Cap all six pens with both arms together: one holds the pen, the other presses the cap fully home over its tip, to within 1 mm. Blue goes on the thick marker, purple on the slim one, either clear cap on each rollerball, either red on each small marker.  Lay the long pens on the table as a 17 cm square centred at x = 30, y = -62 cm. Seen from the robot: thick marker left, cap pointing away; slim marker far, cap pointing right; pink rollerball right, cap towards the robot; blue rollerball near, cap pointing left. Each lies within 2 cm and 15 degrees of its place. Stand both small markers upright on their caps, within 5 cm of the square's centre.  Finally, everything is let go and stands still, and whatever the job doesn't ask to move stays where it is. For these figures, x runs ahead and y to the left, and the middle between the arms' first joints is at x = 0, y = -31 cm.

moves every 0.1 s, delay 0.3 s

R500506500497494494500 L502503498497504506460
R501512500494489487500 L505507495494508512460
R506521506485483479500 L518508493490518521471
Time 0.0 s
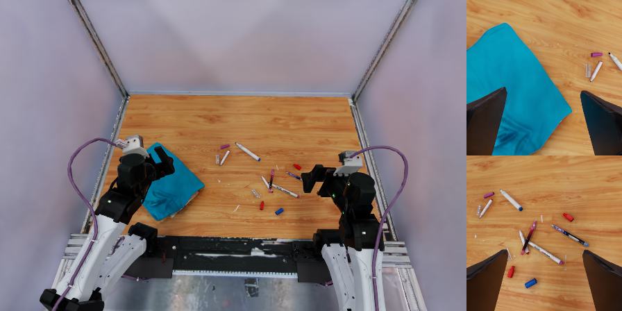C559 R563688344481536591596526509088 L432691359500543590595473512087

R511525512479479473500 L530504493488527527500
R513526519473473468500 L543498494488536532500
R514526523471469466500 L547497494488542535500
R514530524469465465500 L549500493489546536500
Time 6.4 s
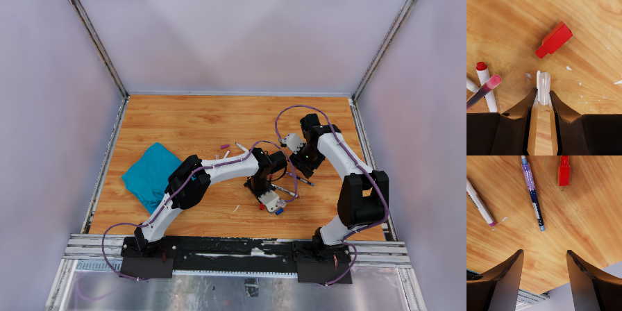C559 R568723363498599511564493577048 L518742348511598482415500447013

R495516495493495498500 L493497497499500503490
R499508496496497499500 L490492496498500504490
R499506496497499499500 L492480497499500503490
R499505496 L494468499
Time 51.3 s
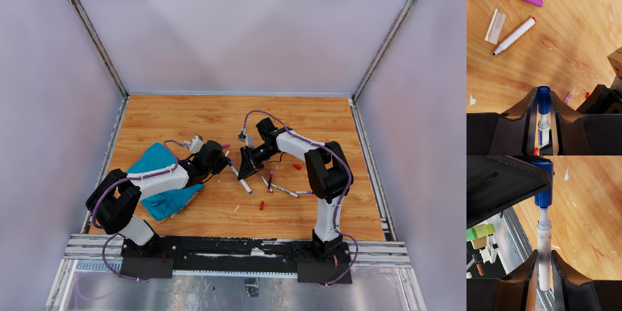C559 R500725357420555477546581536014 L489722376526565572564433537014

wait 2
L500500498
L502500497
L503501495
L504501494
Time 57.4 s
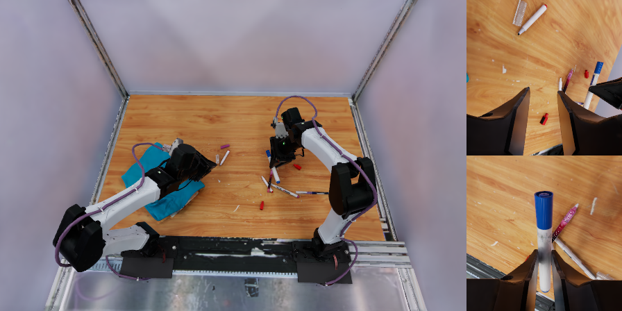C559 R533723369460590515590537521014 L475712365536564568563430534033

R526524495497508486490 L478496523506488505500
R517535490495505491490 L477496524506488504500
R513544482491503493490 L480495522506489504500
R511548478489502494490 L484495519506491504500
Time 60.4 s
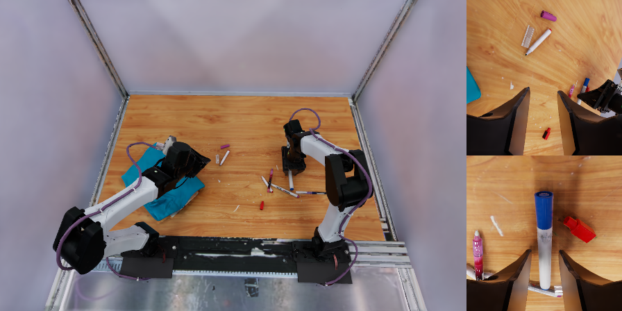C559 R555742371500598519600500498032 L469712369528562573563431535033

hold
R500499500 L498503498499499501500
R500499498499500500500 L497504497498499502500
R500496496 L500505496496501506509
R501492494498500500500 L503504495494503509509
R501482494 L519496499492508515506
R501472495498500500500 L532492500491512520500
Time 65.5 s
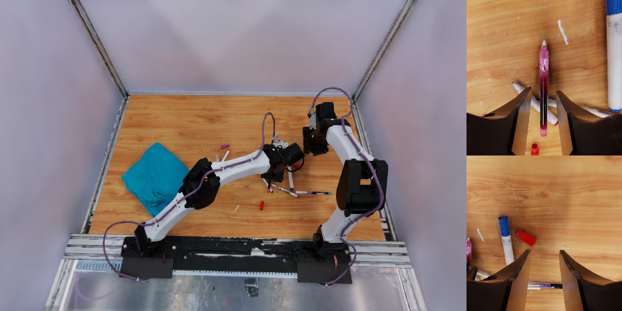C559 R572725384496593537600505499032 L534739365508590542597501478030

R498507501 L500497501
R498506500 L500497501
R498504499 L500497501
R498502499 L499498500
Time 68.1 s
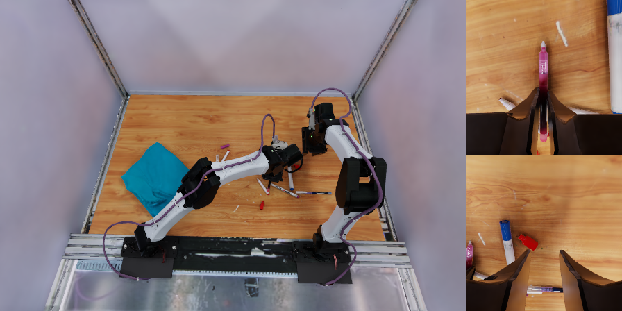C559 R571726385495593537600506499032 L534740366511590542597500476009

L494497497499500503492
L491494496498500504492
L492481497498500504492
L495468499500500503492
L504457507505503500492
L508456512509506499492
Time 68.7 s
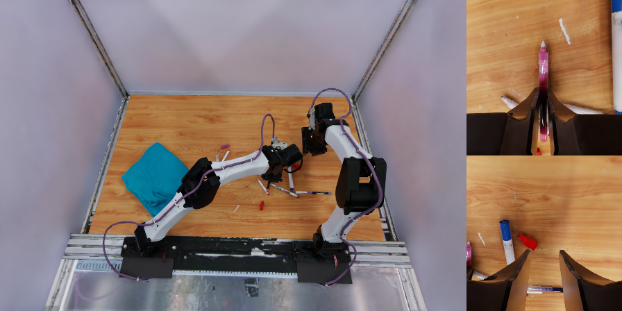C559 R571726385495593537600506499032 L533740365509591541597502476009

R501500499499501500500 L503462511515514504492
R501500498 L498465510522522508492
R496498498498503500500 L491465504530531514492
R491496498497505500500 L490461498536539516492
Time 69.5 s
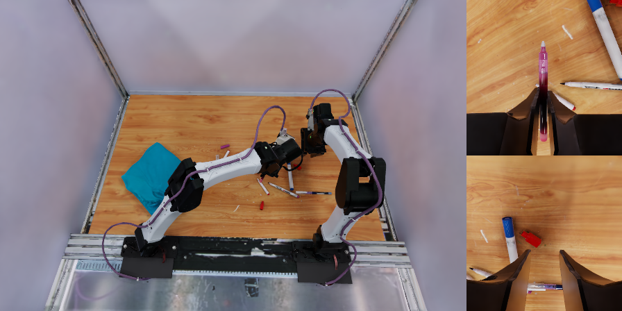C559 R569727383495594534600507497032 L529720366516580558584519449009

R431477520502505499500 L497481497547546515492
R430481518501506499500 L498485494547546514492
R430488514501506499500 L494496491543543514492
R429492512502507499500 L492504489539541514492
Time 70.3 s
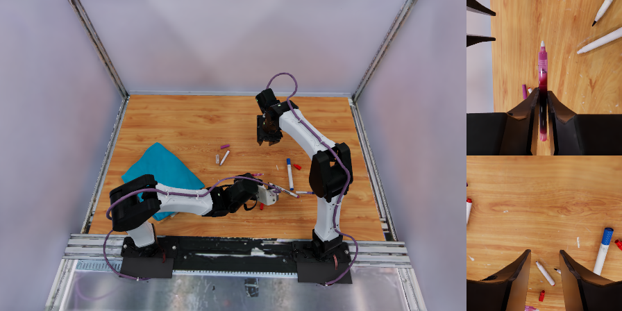C559 R524717392492593535600509500032 L511720357553548570505580441009

R428515500505505501500 L527494496507508497492
R431518499506504502500 L525500496504506498492
R449519499505503501500 L522502495502505498492
R463519501505503500500 L519502496502504498492
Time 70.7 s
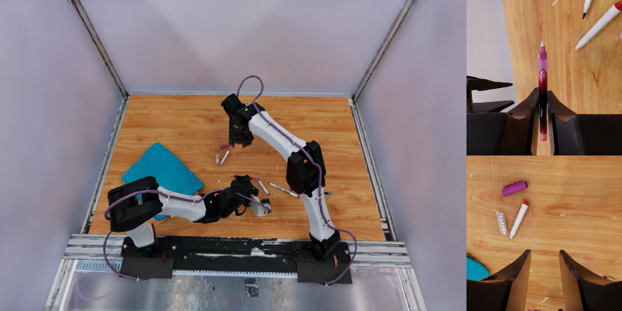C559 R501720392490593536599510501032 L511721355561542567491588453009

R483513507504504500500 L516502496501503498492
R493507511505504500500 L515503496501503498492
R499500514505504501500 L515503496501503498491
R499497515506504501500 L514504496501503498492
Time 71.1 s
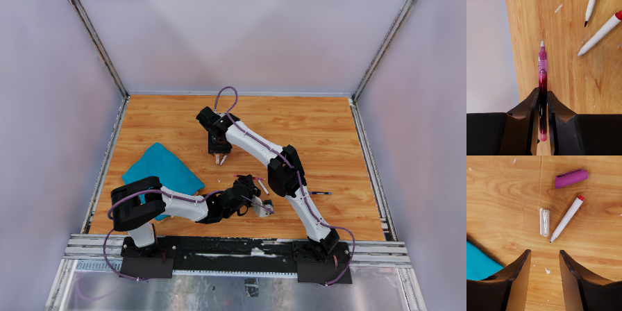C559 R480729386489592536599511504032 L513720355563540567490589455009

R500498514505503500500 L512503497
R501498513505503500500 L508500498
R501498513505503500500 L504497500
R501498513505503500500 L502497500
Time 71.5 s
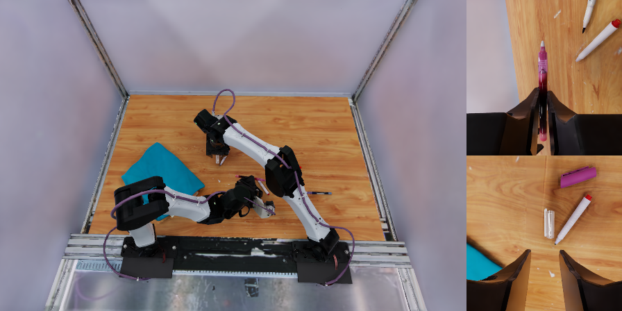C559 R479730386489592537599511503032 L515721354564540566490589456009

R501498511504503500500
R501499509503502500500
R501499507 L499502500
R500499505 L499502500
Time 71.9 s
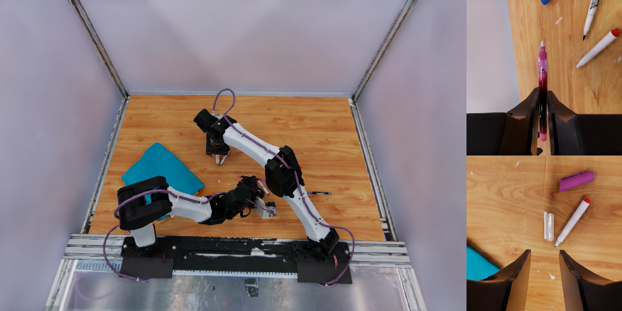C559 R479730388489592539599511502032 L517721354566538565492590457009

R499498503 L499502500
R499498501 L499502500
L499502500
L499502500
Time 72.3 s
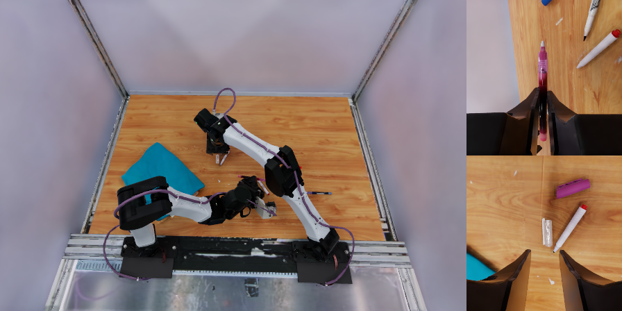C559 R479730390490591541599510500032 L517721354566538565492590457009

L499502500
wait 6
R497502501500499501489
R495504503502499502489
R496513503501499502492
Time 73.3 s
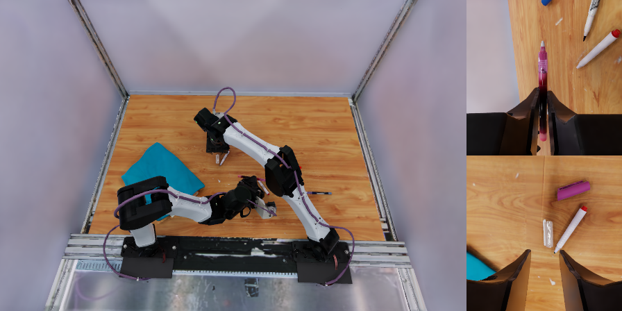C559 R479730390490591541599511500032 L517721354566538565492590457009

R498522502
R503529498499499499500
R504530496
R503522498499499500500
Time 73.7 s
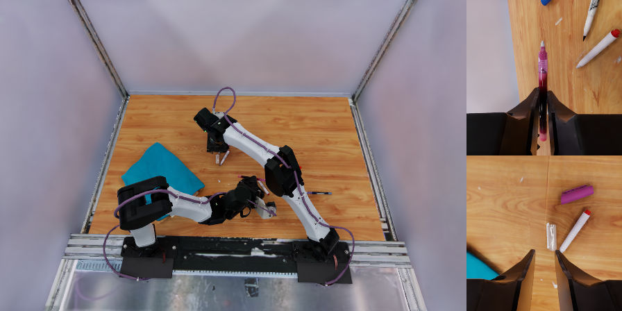C559 R478731391489590543599512500022 L517721354566538565491590457009

R502517499
R501510499
R502508499499499500500
R503506498
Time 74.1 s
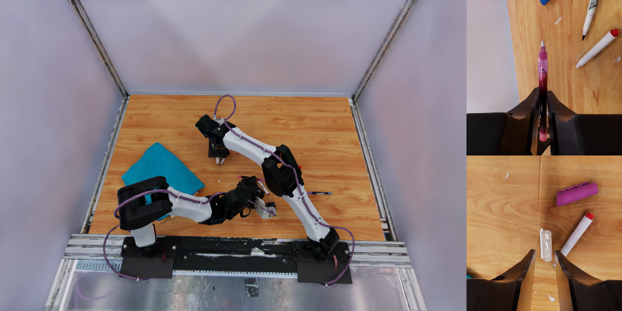C559 R479739390490591541599511500022 L517721354566538565491590456009

R503505498
R502505498
R502505498
R502505497
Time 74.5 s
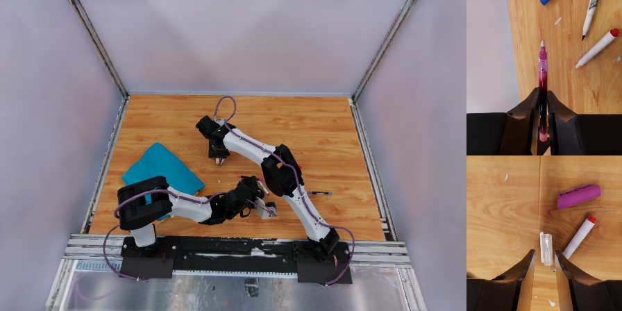C559 R479740390490590542599511500022 L517721354566538565491590456009

R502505497
R502504497
R501502498
hold
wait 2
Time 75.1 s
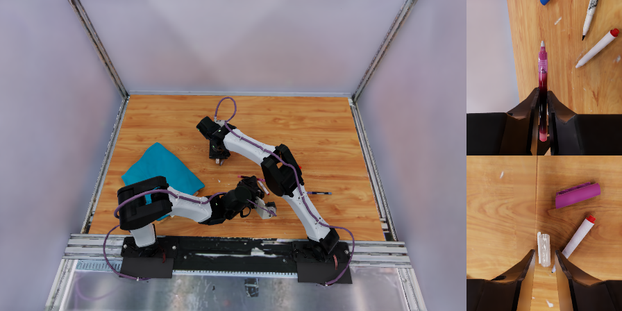C559 R479741390490591540599511501022 L517721354566538565491590456009

R501500500500500500478
R500499500500500500478
R500499500500500500487
R500499500500500500488
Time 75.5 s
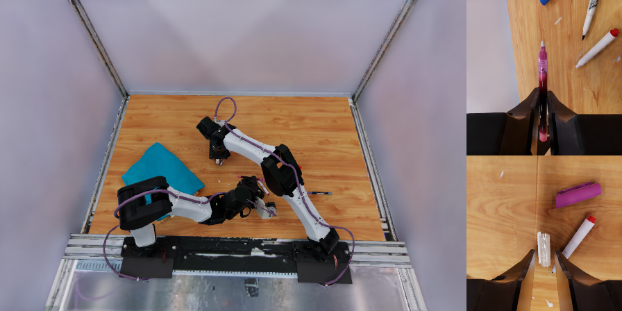C559 R479741390490591540599511501018 L517721354566538565491590456009

R500499500500500500488
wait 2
R501500499
R502500498499500499490
R505497496498500498490
R507493494497500497490
R505480495498499497490
R504467496498499498490
R496456501501494502490
R489452504503490506490
R504461491500480507490
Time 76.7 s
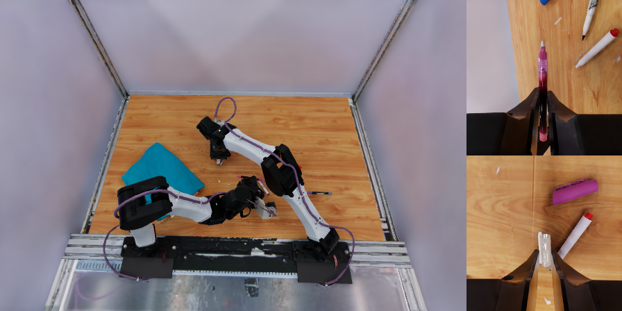C559 R480740389491592539600509501013 L517721354566538565491590456009

R519465479498471507490
R545466463495461508490
R558461458496454512490
R565462455496448515490
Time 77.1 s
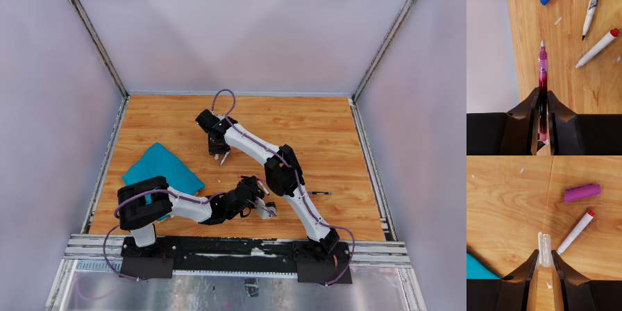C559 R478733390485591539599512509013 L517721354566538565491590456009

R566467454496445517490
R565476452496442517490
R567484446495440516490
R568489443493443515490
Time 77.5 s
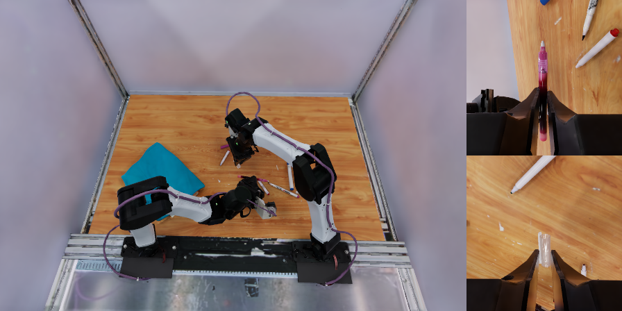C559 R502727375469594517587521544013 L517721354566538565491590456009

R568490444492445516490
R557491451492454515490
R546492456492462514490
R523492464493472512490
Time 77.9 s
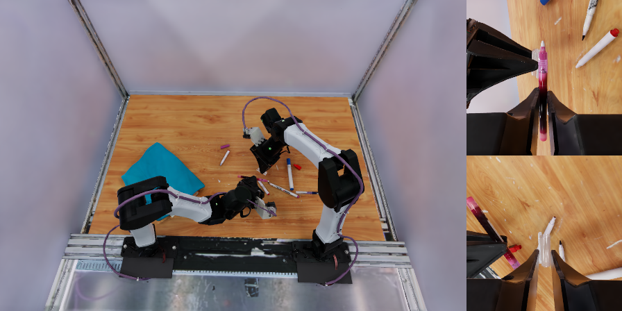C559 R526724363456589493554533577013 L517721354566538565491590456009

R507491471493480510490
R492491478494487508490
R485492482494492506490
R484493486494495505490
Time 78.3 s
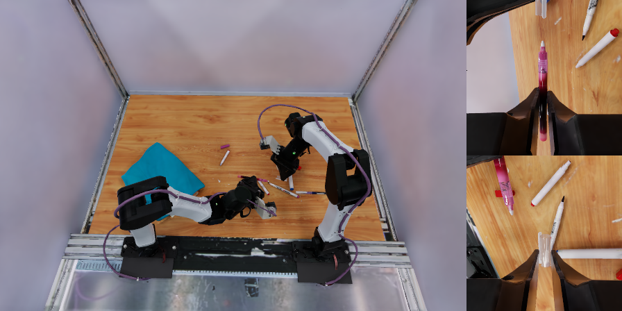C559 R541724357453585476527539588013 L517721354566538565491590456009

R485493487494497504490
R489493489494498503490
R491493490494499503490
R492493490494499503490
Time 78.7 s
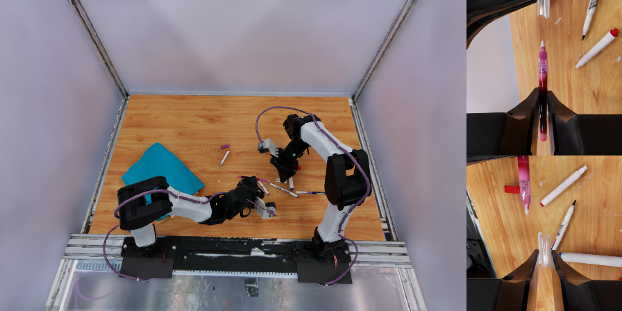C559 R540724354453583471515540590013 L517721354566538565491590456009

R492493490495500503490
R492492491495500503490
R493492492495500503490
R495494494496500502490
R497496497
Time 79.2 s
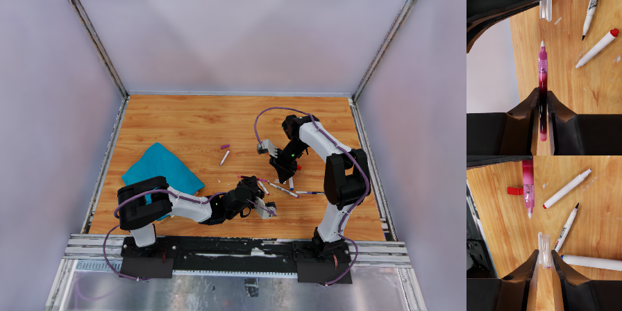C559 R539724353453583469514542590013 L517721354566538565491590456009

R499499498
hold
hold
R501501502
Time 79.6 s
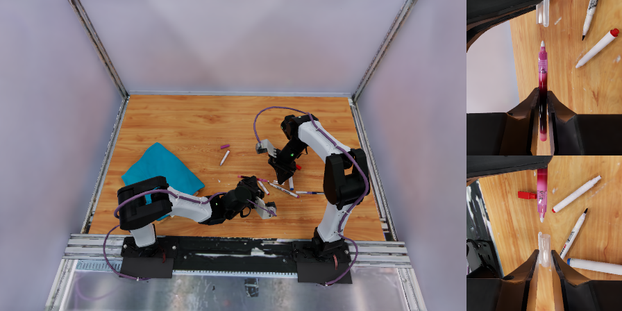C559 R537722352451580466513545588013 L517721354566538565491590456009

R501501502
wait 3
R497500501
R493500501
R490499501
R489499501
R492500502
R495501503
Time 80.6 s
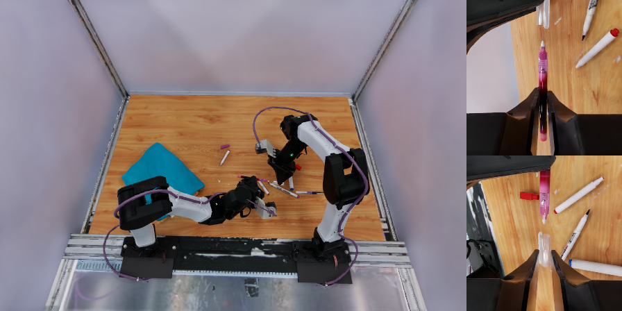C559 R536722351451580465513546588013 L517721354566538565491590456009

R497501503
R497501503
R497501503
R498501503
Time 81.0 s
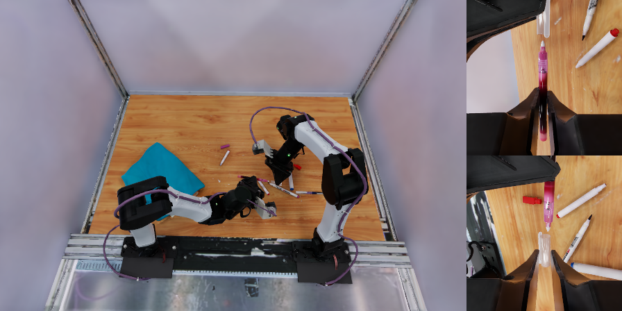C559 R534721351452580465513546588013 L517721354566538565491590456009

R498501502
hold
hold
hold
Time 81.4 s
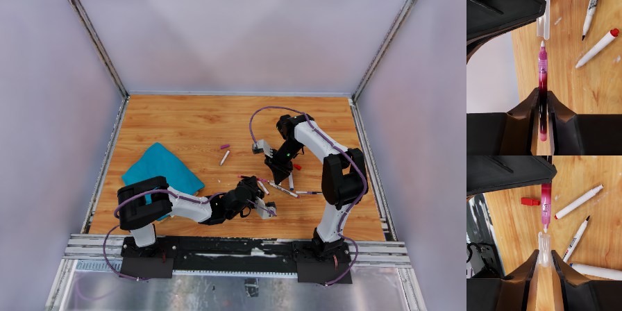C559 R534721351451580466513545588013 L517721354566538565491590456009

hold
hold
R500499499
R499498499
R499499499
R499499499
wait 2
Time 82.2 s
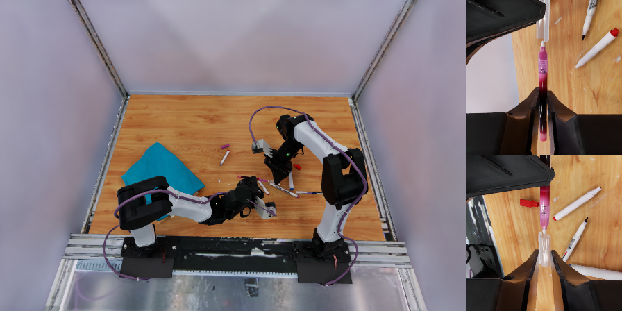C559 R534721352451580466513545588013 L517721354566538565491590456009

hold
R499498500
R498498500
R497498501
R497499501
R497499500
R497500500
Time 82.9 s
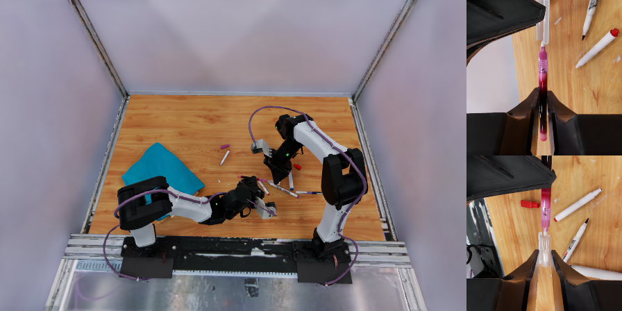C559 R533721351451580466513545588013 L517721354566538565491590456009

R498500500
hold
hold
hold
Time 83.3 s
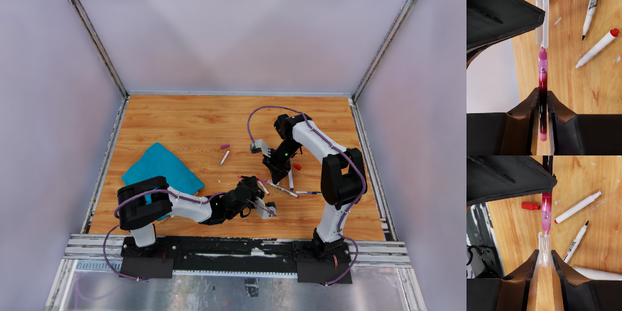C559 R532721351451580466513545588013 L517721354566538565491590456009

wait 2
R497499502
R495499502
R493499502
R492499502
R491498503 L501500499
R490498503502500502490
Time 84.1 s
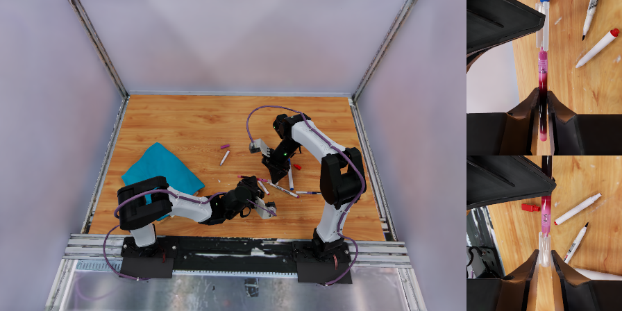C559 R531721352451580466513546588013 L517721354565538565491590456009

R490498504502500503490 L503499498499502499491
R489497504503500505490 L506498497499503499491
R488496505503500506490 L507497496499503498491
R486496505503500506490 L509496495499504497491
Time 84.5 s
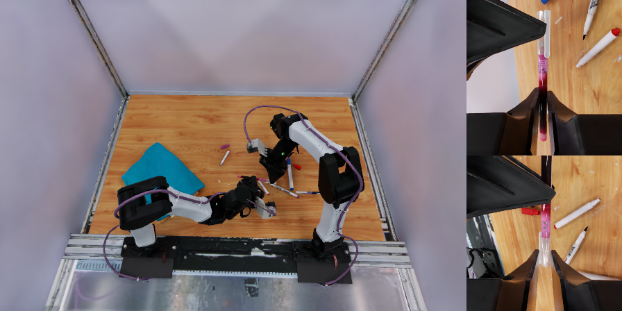C559 R530721352452581465513546588013 L517721354565538566491590457009

R487496504503500506490 L509496495499504498491
R487496504503500506490 L508496495499504498491
R487496504503499506490 L508496495499504498491
R487496504503499506490 L508496495499504498491
R487496504503499506490 L509496495499504498491
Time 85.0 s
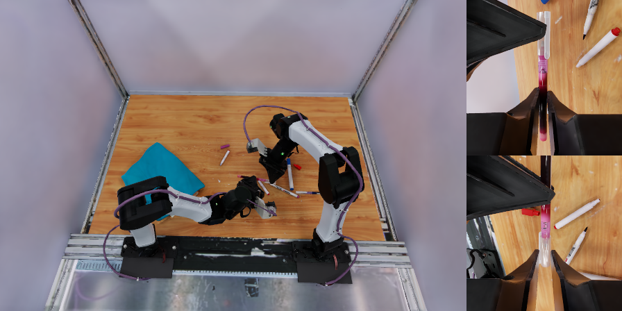C559 R529721352452581466514546588013 L517721354565538566491590457009

R487496504503499506490 L508496495499504498491
R488496504503499506490 L508496495499504498491
R489496504502500506490 L508496495499504497491
R493496504502500505490 L508496496499503498491
R493496503502500505490 L508496496499503498491
R493496503501500505490 L508496496499503498491
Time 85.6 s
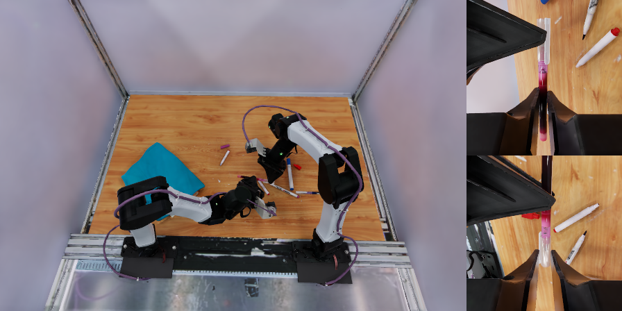C559 R528721352451580466513545588013 L517721354565538566491590457009

R493496503501500505490 L507496496499503498491
R494496503502500504490 L507496496499503498491
R494496503501500504490 L507496496499503498491
R494496503501500504490 L507496496499503498491
R494496503501500504490 L507496496499503498491
R494496503501500504490 L507496496499503498491
R494496503502500504490 L507496496499503498491
R497497502501500503490 L504497498500502499491
R501498500500500501490 L501499499500501500491
R501498500 L502499499500501500520
R500498500 L502499499500501500520
R500498500 L501499499500500500518
R512502497499500494490 L491501505501495502500
R520505495498500490490 L479503505501492504500
R521505493497500489490 L473502501501491505500
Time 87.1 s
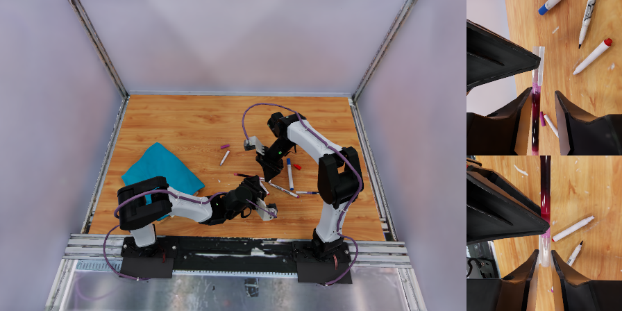C559 R525720354446578468510544589013 L519721353569538562490589455027

R530503495498504488490 L464502492500492506500
R540502496499508486490 L455502484500493508500
R563497498502520483490 L452506488496494512500
R584494499504531479490 L455510497493493516500
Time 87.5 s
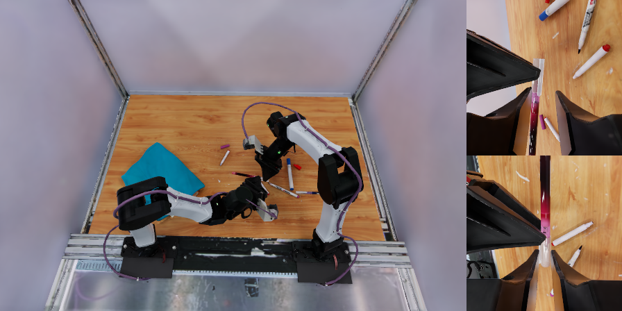C559 R523720354444576468509544589013 L520720351571538559490589455028

R600496499506544476490 L461510522485489519518
R605500502507551474490 L466510540479486521518
R607510504507556473490 L468500564471480519513
R608516506507559473490 L465498574466477518500
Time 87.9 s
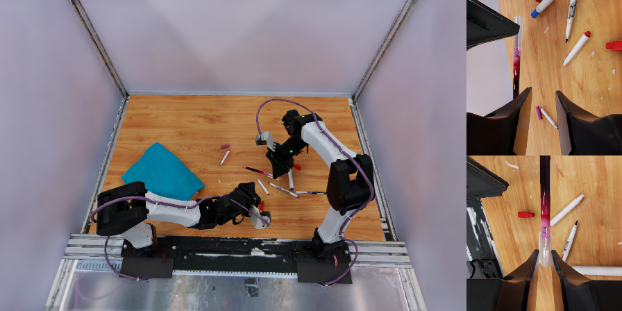C559 R532717355442578478522542588013 L515717344571543555485586452028

R607524504506561474490 L457515571459477519500
R607528502505561475490 L449531564454477519500
R598531498504556477490 L440543556450475515500
R589532497502551479490 L437546553449473511500
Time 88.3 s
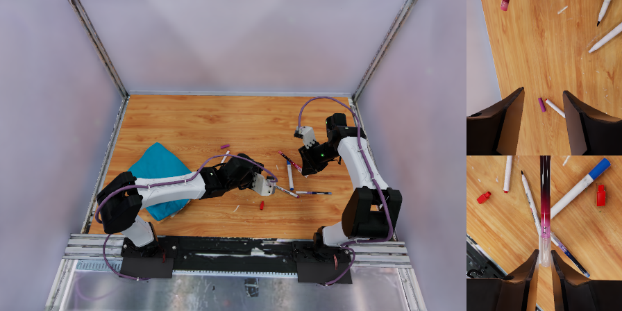C559 R563713358454586520574525563013 L513708365560562551488570430046

R570532497501539482490 L436549550454473507500
R556531497500529484490 L438549548459473504500
R540535496499520487490 L446549532467478504500
R530540493497514489490 L455545519474483504500
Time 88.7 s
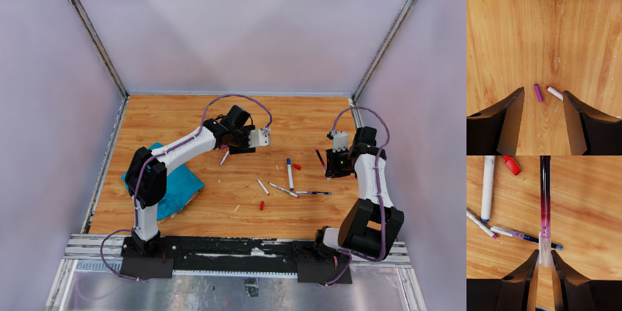C559 R586720358481588543597511520013 L504713391547582533505535407046

R523544489494511491490 L467536501482490505500
R520547486492510492490 L477527492488494506500
R520540486492509492490 L483518490492497506500
R520533485492509491490 L483515493494497507500
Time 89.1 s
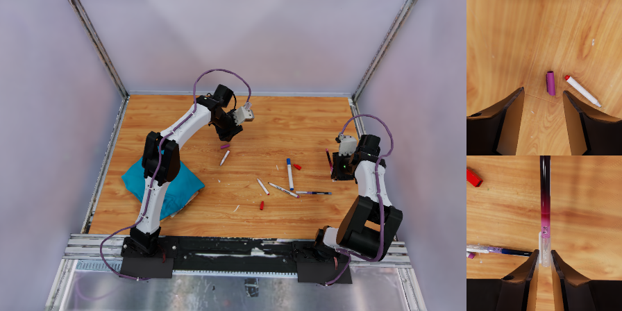C559 R593727360490587548599507508013 L491724407544588519526508404046

R520524487493509491490 L482515494495497507500
R520521486493509491490 L481515495495497508500
R519521484492509491490 L481515495496497508500
R518521482492508492490 L481515495496497508500
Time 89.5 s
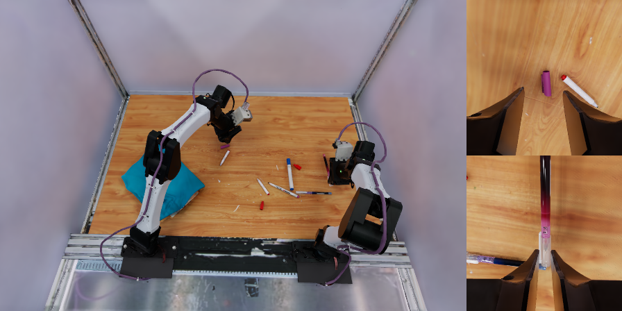C559 R593735359490588547599508507013 L491726406545588515527503404046

R518520481491508492490 L482514496496497507500
R517519482491508492490 L484514497497497507500
R517518482491508492490 L487512498498498506500
R517517482491508492490 L490509499499498504500
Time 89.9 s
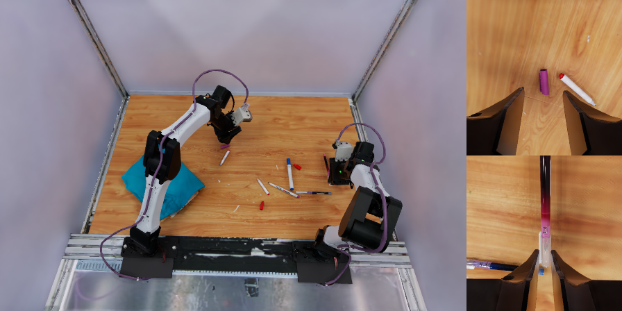C559 R593736360491587548600507507013 L491727405544589514527501404046

R517517481491508492490 L494504501
R517517481491508492490 L497499502
R516515482492508493490 L500496503
R515509488494506493490 L502496503
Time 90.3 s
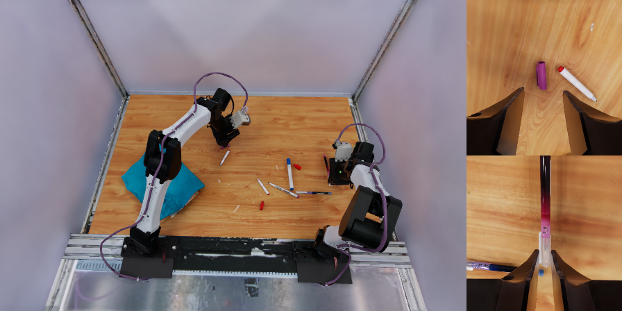C559 R593737360491587548600507507013 L488730404539591512528500404046

R513504493496505493490 L503496502
R510501497498503494490 L503496502
R506500498498502496490 L503496502
R503500499 L503496502
